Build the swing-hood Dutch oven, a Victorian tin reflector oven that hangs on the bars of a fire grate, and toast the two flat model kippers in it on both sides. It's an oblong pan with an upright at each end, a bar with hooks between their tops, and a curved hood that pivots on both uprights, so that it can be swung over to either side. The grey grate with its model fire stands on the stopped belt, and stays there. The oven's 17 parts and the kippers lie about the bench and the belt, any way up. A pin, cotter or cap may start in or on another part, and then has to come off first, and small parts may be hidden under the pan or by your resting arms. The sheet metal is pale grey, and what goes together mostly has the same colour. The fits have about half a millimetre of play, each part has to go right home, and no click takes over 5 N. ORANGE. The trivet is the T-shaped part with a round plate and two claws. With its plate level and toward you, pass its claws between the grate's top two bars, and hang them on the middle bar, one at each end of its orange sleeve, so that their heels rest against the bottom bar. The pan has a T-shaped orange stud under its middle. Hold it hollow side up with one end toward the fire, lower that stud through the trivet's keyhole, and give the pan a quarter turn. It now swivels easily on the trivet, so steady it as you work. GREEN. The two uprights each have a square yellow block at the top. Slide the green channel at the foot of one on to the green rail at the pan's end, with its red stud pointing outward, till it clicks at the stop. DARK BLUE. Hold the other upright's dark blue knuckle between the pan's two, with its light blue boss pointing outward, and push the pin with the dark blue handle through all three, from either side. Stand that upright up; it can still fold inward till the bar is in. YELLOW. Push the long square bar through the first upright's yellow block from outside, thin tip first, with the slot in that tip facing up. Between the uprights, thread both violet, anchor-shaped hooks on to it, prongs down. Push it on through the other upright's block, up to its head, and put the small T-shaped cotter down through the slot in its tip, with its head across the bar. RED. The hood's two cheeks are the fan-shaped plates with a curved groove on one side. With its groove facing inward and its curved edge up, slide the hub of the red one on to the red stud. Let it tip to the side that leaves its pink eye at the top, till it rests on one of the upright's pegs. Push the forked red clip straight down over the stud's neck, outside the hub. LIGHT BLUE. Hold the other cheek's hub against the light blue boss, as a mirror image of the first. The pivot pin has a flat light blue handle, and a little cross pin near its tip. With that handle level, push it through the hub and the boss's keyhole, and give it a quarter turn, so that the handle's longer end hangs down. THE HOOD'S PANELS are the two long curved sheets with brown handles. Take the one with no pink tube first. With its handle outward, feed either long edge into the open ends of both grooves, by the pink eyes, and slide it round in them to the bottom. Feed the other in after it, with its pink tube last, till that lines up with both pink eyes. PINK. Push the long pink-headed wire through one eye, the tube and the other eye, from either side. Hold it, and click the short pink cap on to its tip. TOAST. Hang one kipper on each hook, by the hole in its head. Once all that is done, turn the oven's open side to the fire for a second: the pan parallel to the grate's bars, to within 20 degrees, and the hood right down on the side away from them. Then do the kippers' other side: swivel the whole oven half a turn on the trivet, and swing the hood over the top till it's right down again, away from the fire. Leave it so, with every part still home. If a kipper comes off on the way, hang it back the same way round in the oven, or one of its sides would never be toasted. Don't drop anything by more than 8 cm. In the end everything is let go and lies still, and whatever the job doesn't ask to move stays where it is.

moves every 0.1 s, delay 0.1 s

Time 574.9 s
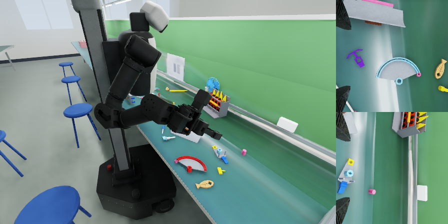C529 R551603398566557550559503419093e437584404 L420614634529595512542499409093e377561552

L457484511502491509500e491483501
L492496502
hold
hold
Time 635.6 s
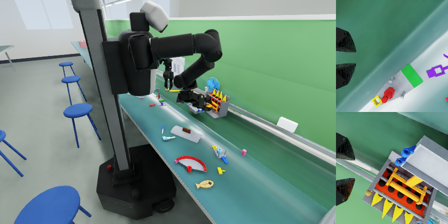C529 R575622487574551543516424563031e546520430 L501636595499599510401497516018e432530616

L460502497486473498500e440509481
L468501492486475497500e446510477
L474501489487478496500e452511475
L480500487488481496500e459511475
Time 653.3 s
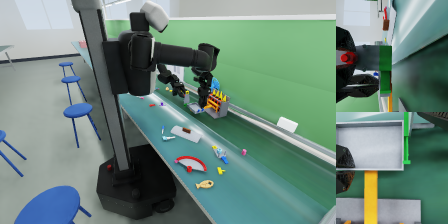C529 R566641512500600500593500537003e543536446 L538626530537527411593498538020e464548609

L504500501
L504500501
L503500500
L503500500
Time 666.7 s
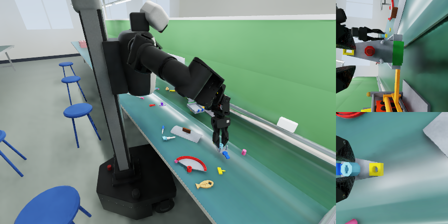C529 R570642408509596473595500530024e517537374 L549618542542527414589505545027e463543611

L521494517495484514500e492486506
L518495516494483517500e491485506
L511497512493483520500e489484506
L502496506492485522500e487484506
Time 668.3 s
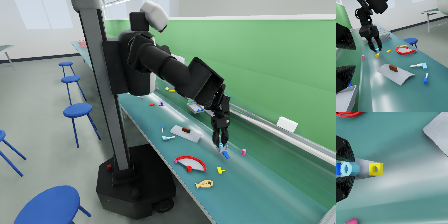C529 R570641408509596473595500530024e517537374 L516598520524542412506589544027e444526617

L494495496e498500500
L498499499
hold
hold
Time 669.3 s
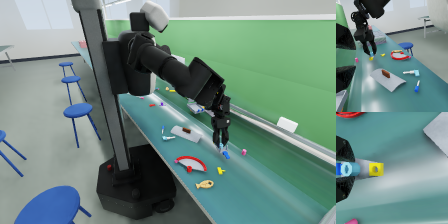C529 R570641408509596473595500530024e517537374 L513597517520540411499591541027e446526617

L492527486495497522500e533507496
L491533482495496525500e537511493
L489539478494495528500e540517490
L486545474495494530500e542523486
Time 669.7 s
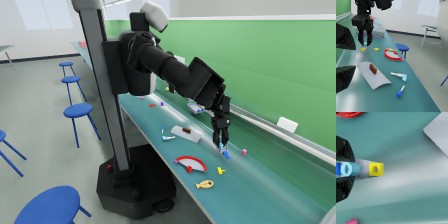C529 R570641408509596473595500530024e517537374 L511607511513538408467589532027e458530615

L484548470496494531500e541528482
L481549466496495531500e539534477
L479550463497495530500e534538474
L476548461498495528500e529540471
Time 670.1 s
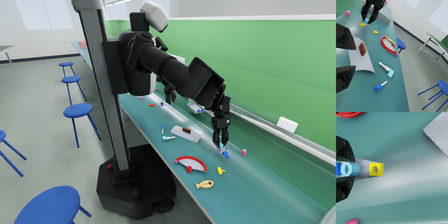C529 R570641408509596473595500530024e517537374 L506625498507536407429568521027e474541607

L474545460498495526500e523539470
L473540461498496524500e517538469
L474534464499497520500e512534471
L478527469499497516500e508528475
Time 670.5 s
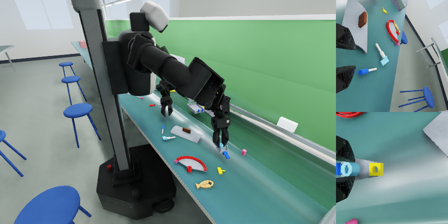C529 R570641408509596473595500530024e517537374 L497642483501535406409538513027e483556596

L483519476499498512500e505521480
L488512485499499507500e502513488
L495504493e501506495
L499501498
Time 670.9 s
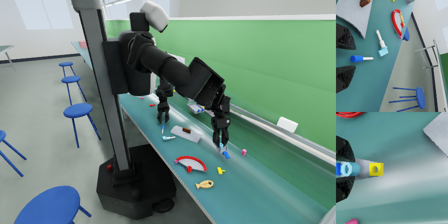C529 R570641408509596473595500530024e517537374 L491649475499534406404525510027e485564589

hold
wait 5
L499502494
L499504489
L500504486
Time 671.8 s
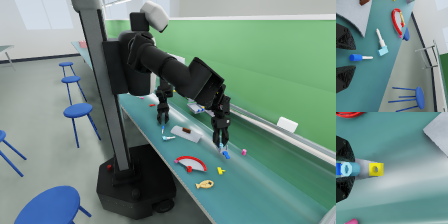C529 R570641408509596473595500530024e517537374 L491650473499534406404525510027e485565588

L501505486
L501503491
L500502493
L501503492
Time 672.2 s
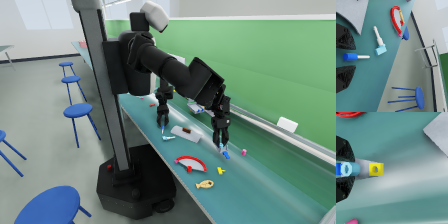C529 R570641408509596473595500530024e517537374 L490651469499534406404525510027e486567584

L501502492
L501501495
L501501498499500500479
L501501499499500501479
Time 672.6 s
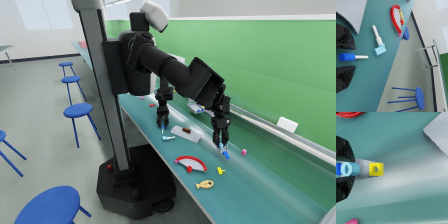C529 R570641408509596473595500530024e517537374 L490652466499533406404525510024e486568583

L501501500500500500486
L501500500500500500494
L501500500500500500494
L501500500500500500494
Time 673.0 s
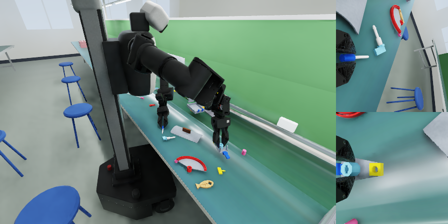C529 R570641408509596473595500530024e517537374 L491652466498533405403524510013e486568582

L501494500
L500488500
L500484501
L500488501
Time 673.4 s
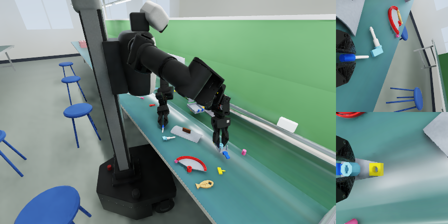C529 R570641408509596473595500530024e517537374 L491649466498533405403524510013e487567584

L500489501
L499487501
L500485501
L500488501
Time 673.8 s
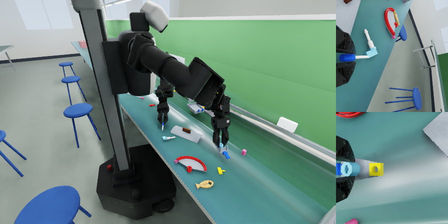C529 R570641408509596473595500530024e517537374 L491644466498533405403524510013e487564586

L500495501
hold
hold
hold
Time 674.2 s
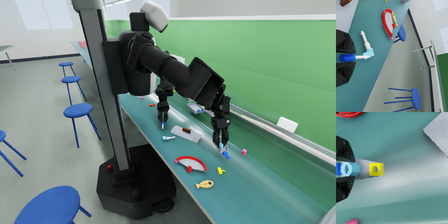C529 R570641408509596473595500530024e517537374 L491642466498532405403524510013e488562587

L501499498500499500490e500500500
L507494491497496500490e498504498
L515487481493491499490e497511494
L523480472490487499490e495517489
L529474467488484500490e493522486
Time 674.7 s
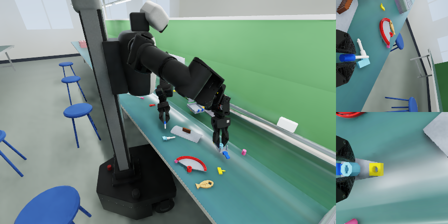C529 R570641408509596473595500530024e517537374 L496639461508527404403525499013e486565585

L537469466485479500490e490526482
L543466470484475501490e486529479
L546465477483472503490e483530477
L551467487482469505490e480531474
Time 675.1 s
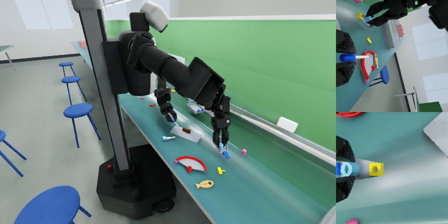C529 R570641408509596473595500530024e517537374 L512626450539507408409521463013e482575578

L551472499482467506490e476530473
L549480513484465508490e473529472
L545489525485463511490e471526472
L538499536486463513490e469523472
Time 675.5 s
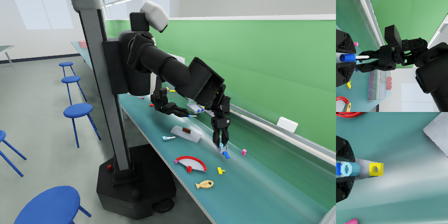C529 R570641408509596473595500530024e517537374 L534616452579495439438499421013e472586568

L527510543488464514490e468520472
L517519549490465515490e469517473
L506525549491467515490e470514475
L496528547493470514490e472511477
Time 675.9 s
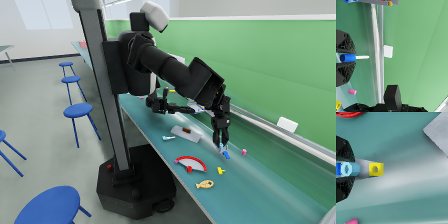C529 R570641408509596473595500530024e517537374 L544622471599507486488478403013e460594558

L489528541495474513490e476508480
L487525533496479512490e480505484
L488519524497485509490e485503489
L492511514498491505490e491502493
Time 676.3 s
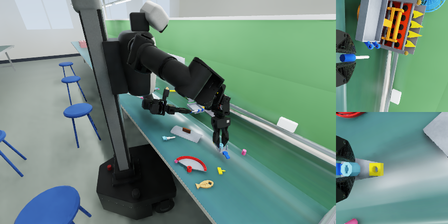C529 R570641408509596473595500530024e517537374 L540632487595525519526473407013e451597551

L497504506499496502490e496501497
hold
hold
hold
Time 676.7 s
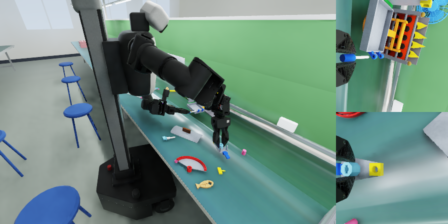C529 R570641408509596473595500530024e517537373 L539634490593528524532473409013e449598549

hold
R501497502501500501490e500498499
R505488506504500503490e498495497
R511475510508501505490e496490495
R518461513511501505490e495486493
R522450516514500505490e493485492
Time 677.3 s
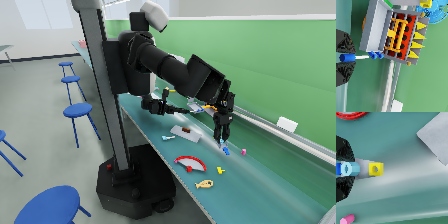C529 R572635412502598481595504531024e516535372 L539634490593528524532473409013e449598549

R522443517515498504490e492485491
R519442514514497502490e491486492
R515450510512497500490e492488493
R510467505507498499490e494492495
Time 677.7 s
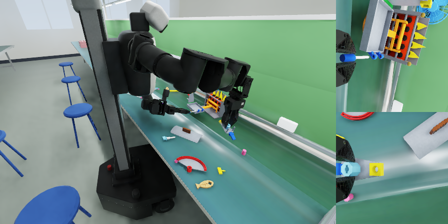C529 R578614419496600502593503536024e514529370 L539634490593528524532473409013e449598549

R504486500e498497498
R500497500
hold
R498501499
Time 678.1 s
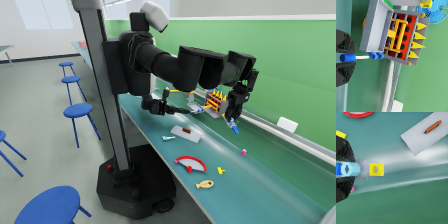C529 R580608420497600506593500537024e513528369 L539634490593528524532473409013e449598549

R498501499
R498501499
hold
R499502505501499501490e502502502
R499507520505497504490e509508507
R498514542511494508490e518517515
R494520561517492511490e522528523
R488523576523492514490e521539528
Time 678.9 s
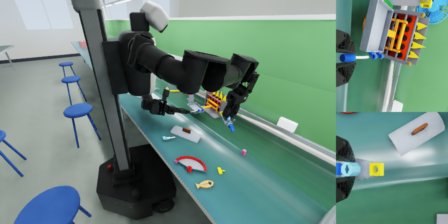C529 R579611432489598517590503544024e517533373 L539634490593528524532473409013e449598549

R481523585528494516490e516549533
R476521586533497518490e508556535
R474516580536501518490e497560535
R478513566535506518490e487560533
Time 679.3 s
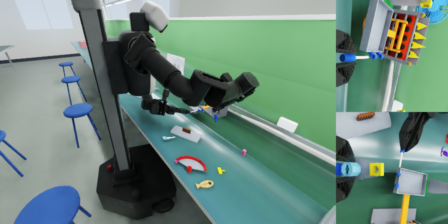C529 R571618467466577554585500553024e522552386 L539634490593528524532473409013e449598549

R482510551533510518490e479555531
R487510534528513516490e475546525
R491510519520512512490e476534518
R496508508511508507490e484520511
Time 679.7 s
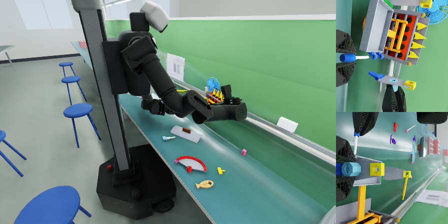C529 R565621487462537585591499541024e516572397 L539634490593528524532473409013e449598549

R499503503505504503490e494508504
hold
hold
hold
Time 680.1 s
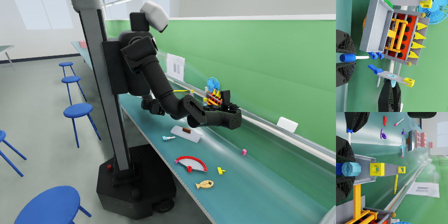C529 R564622488465529589593500536024e513576400 L539634490593528524532473409013e449598549

hold
R499504505e500501503
R495509515e500504507
R493509518e499505508
R496504511e499503505
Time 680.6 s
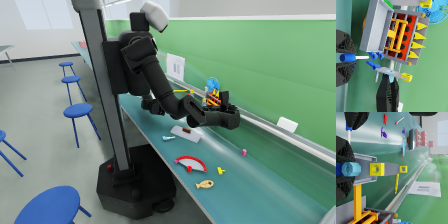C529 R563625492466529589593500536024e512577401 L539634490593528524532473409013e449598549

R500500503
hold
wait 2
R500499501499500499490
hold
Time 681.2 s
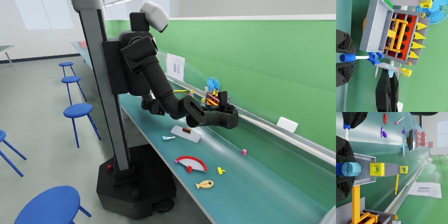C529 R562625493466530589593500536024e512578402 L539634490593528524532473409013e449598549

R499499502
R499500503
R498500504
R498500505
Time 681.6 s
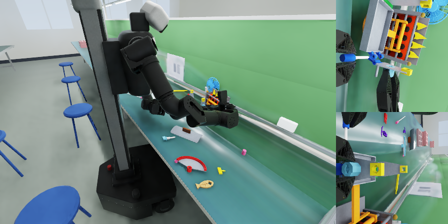C529 R562625494466530589593500536024e512578402 L539634490593528524532473409013e449598549

R497501505
R498501504
R498500504
R497500505
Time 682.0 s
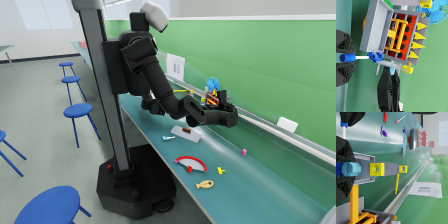C529 R562625495466530589593500536024e512578402 L539634490593528524532473409013e449598549

R497500505
R497500505
R497501505
R497500504
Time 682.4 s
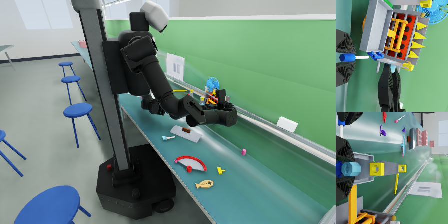C529 R561625497466530589593500536024e512578402 L539634490593528524532473409013e449598549

R498500503
hold
hold
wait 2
R500501500500498500490
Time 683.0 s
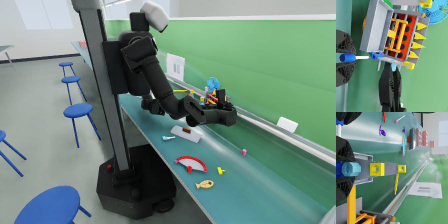C529 R561625497466530589593500536024e512578402 L539634490593528524532473409012e449598549

hold
hold
hold
hold
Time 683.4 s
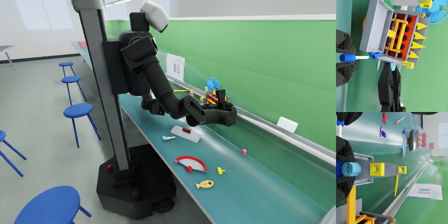C529 R561625498465530589593500537024e513578403 L539634490593528524532473409012e449598549

L504500501e502500499
L511500504501499500490e505500498
L513500506501498499490e507500497
L508499504e505500498
L503500501
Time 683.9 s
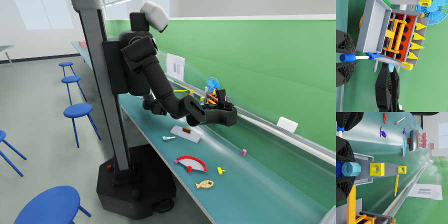C529 R561625497464530588593500537024e513578403 L542634491593527526533473410012e451597548

hold
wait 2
R500500500500500500508 L501500500501499500490
L500499500
L503499501
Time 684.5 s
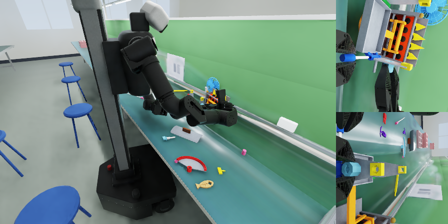C529 R561625497464530588593500537024e513578403 L542634491592527527534474410012e451597548

L506500503
L506500503
L505500503
L505500503
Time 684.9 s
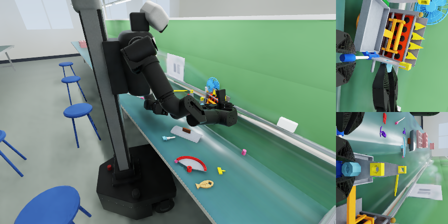C529 R561625497464530588593500537024e513578403 L544634492592527527534474410012e452597548

L505500503
L505500502
L504500502500500500509
L504500502
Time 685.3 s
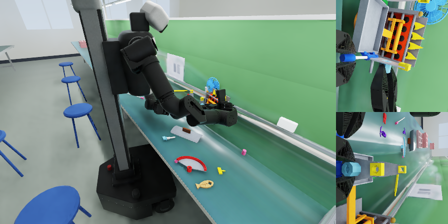C529 R561625497464530588593500537024e513578403 L546634492592527527534474410012e453597548

L504500502
L504500502
L503500502
L502500501
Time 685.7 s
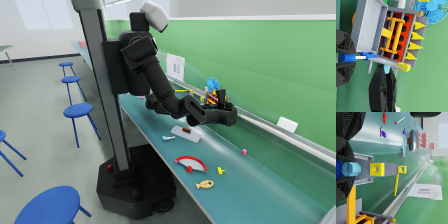C529 R561625497464530588593500537024e513578403 L547634493592528527534473410013e453597549

L503500501
L504500502
L504500502
L503500502
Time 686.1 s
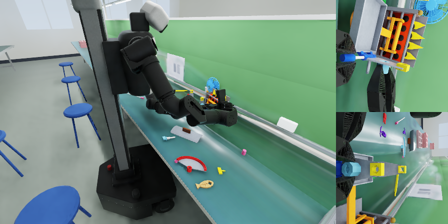C529 R561625497464530588593500537024e513578403 L548634493592527527534473410013e454597549

L504500502
L503500501
hold
hold
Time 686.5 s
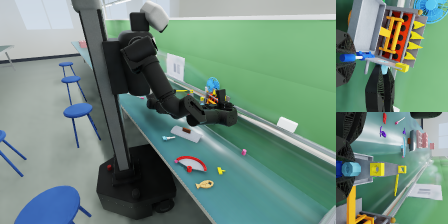C529 R561625497464530588593500537024e513578403 L549634494592527527534473410013e454597549

hold
hold
R500500500500500500514
R500500500500500500508
R500500500500500500505
